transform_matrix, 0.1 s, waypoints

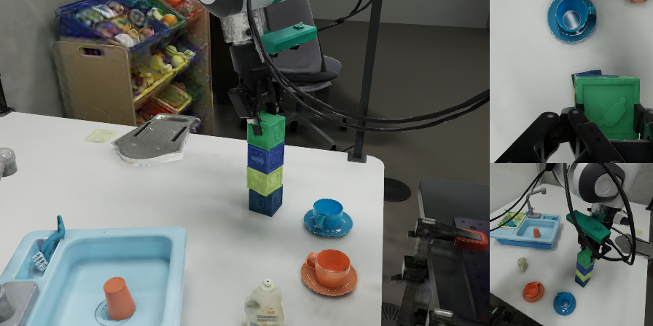R 502 -293 191, -24 11 -96, 43 90 0, 46. Camera 340 492 569, 22 -84 -50, -97 -25 0
matrix: -0.871 0.430 -0.240 0.502 0.415 0.903 0.113 -0.293 0.265 -0.001 -0.964 0.191; gripper: 0.046

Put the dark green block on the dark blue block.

matrix: -0.871 0.430 -0.237 0.501 0.413 0.903 0.118 -0.292 0.265 0.005 -0.964 0.196; gripper: 0.005
